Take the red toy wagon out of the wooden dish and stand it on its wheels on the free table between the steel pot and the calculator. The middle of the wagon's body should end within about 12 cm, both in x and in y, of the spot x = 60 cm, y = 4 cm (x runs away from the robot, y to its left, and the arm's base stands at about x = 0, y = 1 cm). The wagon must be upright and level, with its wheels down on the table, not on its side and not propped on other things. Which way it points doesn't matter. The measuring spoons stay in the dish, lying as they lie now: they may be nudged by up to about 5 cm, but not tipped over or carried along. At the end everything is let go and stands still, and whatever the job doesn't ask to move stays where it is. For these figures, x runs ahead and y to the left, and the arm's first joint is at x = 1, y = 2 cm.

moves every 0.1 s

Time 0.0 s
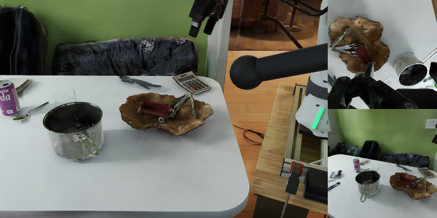C532 R521570445469595495448479417088e659487442

R493510508501497498500
R485521516502494495500
R484521517502494495500
R478526523503494495500
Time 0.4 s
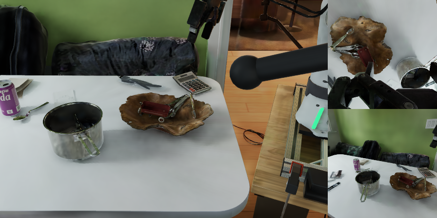C532 R520575447473596495450482415088e654484443

R473527526503493495500
R469530528503492495500
R473523523502493496500
R472525523502493495500
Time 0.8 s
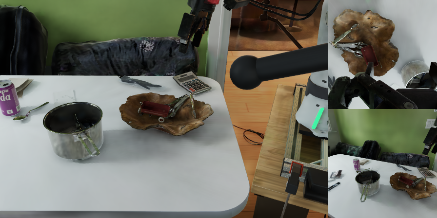C532 R515584454478597496454486412088e641480445

R471526524502493495500
R469529526503492495500
R473523522502494497500
R473526523502493496500
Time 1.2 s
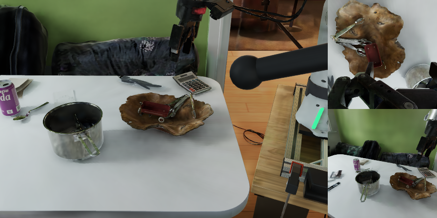C532 R510592459483598497458490410088e627477449

R472529524502493496500
R470532526502492496500
R474526522502494497500
R474529522502493496500
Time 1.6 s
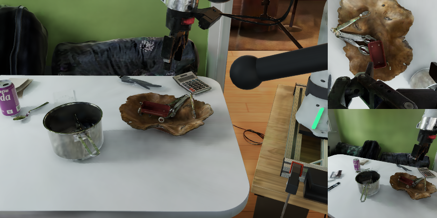C532 R505601465487599498462493408088e614477453

R474531523502493496500
R472534525503492496500
R476528521502494497500
R476531520502493496500
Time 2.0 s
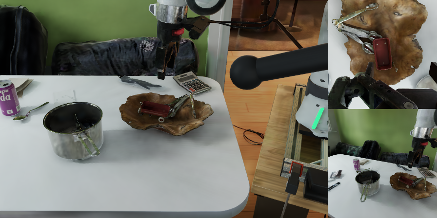C532 R500610470492600500467497406088e602479458

R476534520502493496500
R476536521502492496500
R478531519502494497500
R481529516501494498500
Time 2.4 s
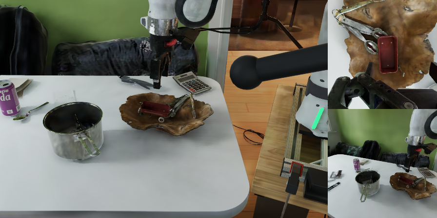C532 R496620474497600501472500404088e591482463

R484525513501495498500
R486521511502495498500
R488518511502495499500
R489514510502496499500
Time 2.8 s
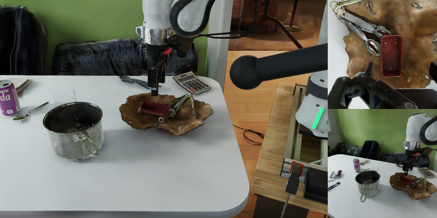C532 R495627476500600502476502403088e584486466

R490512508501497500500
R490510507501497500500
R490509507501497500500
R491508507502497500500
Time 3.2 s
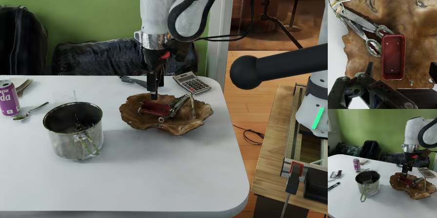C532 R494630477501600502477502403088e581487467

R491508507502497500500
R491505507502497501500
R492503505
R492500505
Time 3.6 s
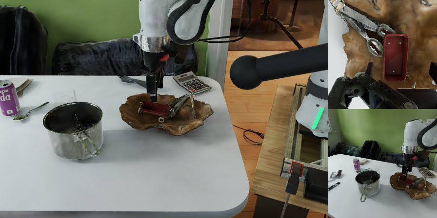C532 R493633478502600503479503402088e579489468

R493499504
R493498504
R493498504
R495499503
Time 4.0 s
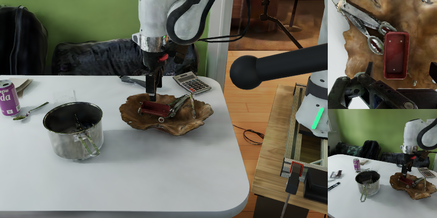C532 R492632478501600503479504402088e579489468

R496500502
R498500501
hold
hold
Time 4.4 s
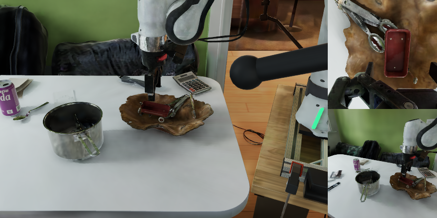C532 R492632479500600504480504402088e579489468

hold
hold
R500512500500501499484
R500522500501501499484
R499526500502501499486
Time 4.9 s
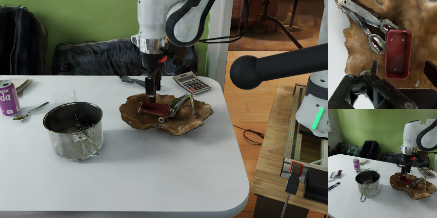C532 R492635479501600504481505402074e577490468

R499528500
R498525500501503500500
R498521500501504500500
R498516500501504500500
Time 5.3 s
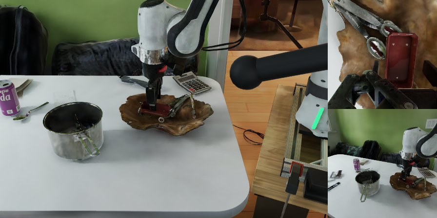C532 R492643479501600505481506402072e572494469

R498512500502504500500
R498510499501503500500
R498509499501503500500
R499509500500503500500
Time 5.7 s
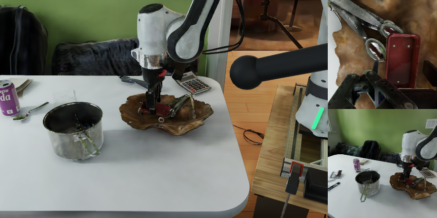C532 R492646479502600506481507402072e570496469

R499510500500504501500
R499507500500504501500
R499504500501503500500
R499501499501503500500
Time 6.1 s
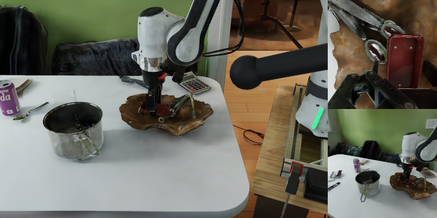C532 R492648480502600506481506402072e569497469

R499500498501503500500
R500499498500503500500
R500500499500503500500
hold
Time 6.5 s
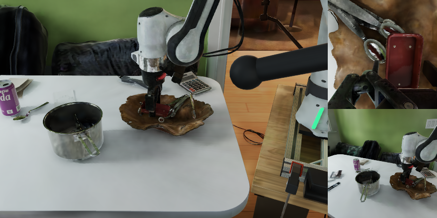C532 R491648479501600507479507402072e568497469

hold
hold
hold
hold
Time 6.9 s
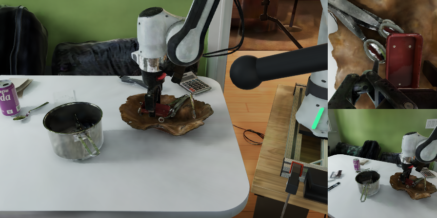C532 R491648479501600507478507403072e568497469

R501500499500500500460
R501500499500500500460
R501500499500500500460
R501500499500500500460
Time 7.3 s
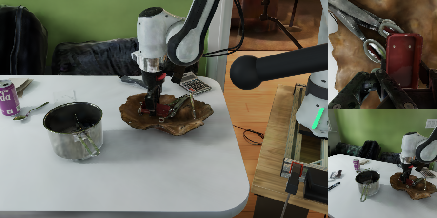C532 R491648479501600507478507403051e568497469

R501499499500500500460
R501499499500500500460
R501491499500500500460
R500483499
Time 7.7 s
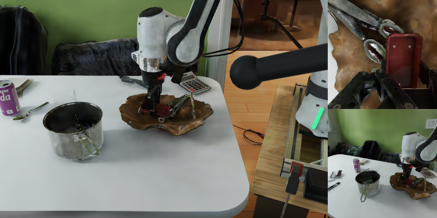C532 R491648479501600507478507403051e569497469

R499467500
R499452503
R499441509
R499435514
